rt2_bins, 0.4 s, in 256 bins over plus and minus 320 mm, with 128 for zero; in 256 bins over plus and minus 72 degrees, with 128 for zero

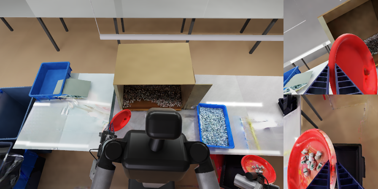R -102 -709 131, 9 -75 -65, -93 18 -34, 13. L 228 297 262, 98 -12 15, -5 -90 -43, 13. Camera -194 44 1327, 53 4 -85, 4 -100 -2

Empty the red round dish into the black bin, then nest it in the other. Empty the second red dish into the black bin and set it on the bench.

0 128 126 123 129 147 134 255 127 129 119 116 136 130 255
